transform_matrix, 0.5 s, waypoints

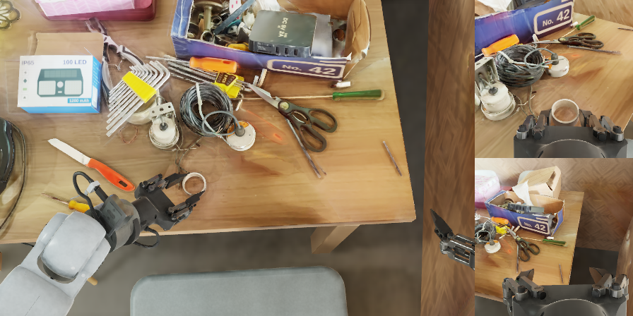R 294 -334 214, 78 22 -59, 26 -96 -1, 89. L 390 81 30, 49 -59 -64, -77 -64 0, 44. Camera 116 11 1077, 29 -1 -96, -5 -100 0
right matrix: 0.571 0.263 0.777 0.294 0.150 -0.965 0.216 -0.334 0.807 -0.007 -0.591 0.214; gripper: 0.089
left matrix: 0.410 -0.768 0.493 0.390 -0.495 -0.641 -0.587 0.081 0.767 -0.003 -0.642 0.030; gripper: 0.044

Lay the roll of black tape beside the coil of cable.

left matrix: 0.413 -0.765 0.494 0.390 -0.494 -0.644 -0.584 0.076 0.765 -0.003 -0.644 0.017; gripper: 0.028
